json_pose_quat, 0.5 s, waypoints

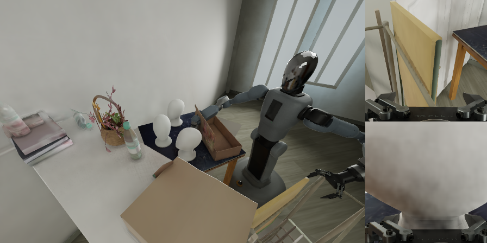R 656 -243 55, 62 62 -48, 71 -71 0, 99. L 300 446 292, 77 -32 -56, -38 -93 0, 103. Camera 1068 534 1010, -34 -73 -59, -91 42 0
{"right": {"position": [0.656, -0.243, 0.055], "rotation": [0.197, -0.793, -0.329, -0.473], "gripper": 0.099}, "left": {"position": [0.300, 0.446, 0.292], "rotation": [0.091, 0.866, -0.170, 0.460], "gripper": 0.103}}

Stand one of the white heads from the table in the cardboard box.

{"right": {"position": [0.622, -0.312, 0.078], "rotation": [0.167, -0.818, -0.294, -0.465], "gripper": 0.103}}
